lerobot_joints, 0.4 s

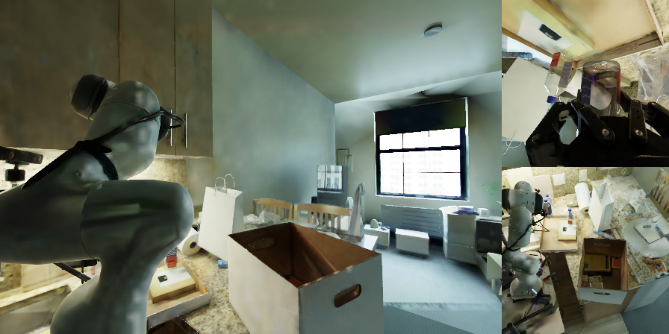R joints 50 34 33 -120 -103 116 129, 254 592 171, 81 22 -55, -38 90 -19, 65. Camera -107 -349 498, 81 59 1, 59 -81 -1
{"j1.pos": 49.8, "j2.pos": 34.3, "j3.pos": 33.1, "j4.pos": -119.7, "j5.pos": -102.7, "j6.pos": 115.8, "j7.pos": 128.7, "grip.pos": 74}

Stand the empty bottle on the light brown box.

{"j1.pos": 56.3, "j2.pos": 49.1, "j3.pos": 26.9, "j4.pos": -112.6, "j5.pos": -117.7, "j6.pos": 109.3, "j7.pos": 144.8, "grip.pos": 30}
